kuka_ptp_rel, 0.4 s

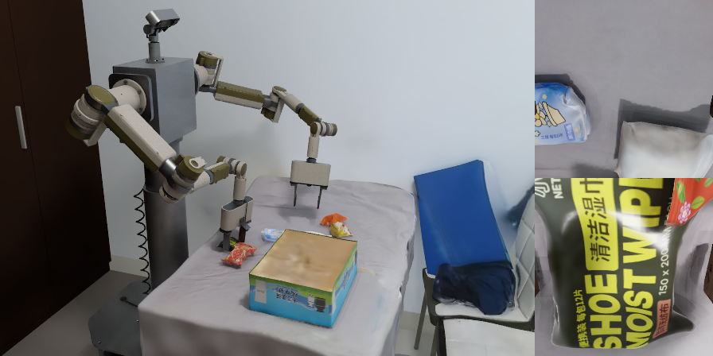R joints -40 86 -87 -122 -85 -80, 298 -25 23, -13 2 -99, -27 -96 1, 82. L joints 19 56 -75 91 -69 38, 502 229 108, -3 -22 -98, 97 22 -8, 84. Camera 1032 -1676 937, -32 88 -34, 94 34 0

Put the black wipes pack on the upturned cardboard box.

R: GRIP(83.2)
L: PTP_REL {A1 0.71, A2 -8.11, A3 -8.86, A4 7.16, A5 8.66, A6 28.41}
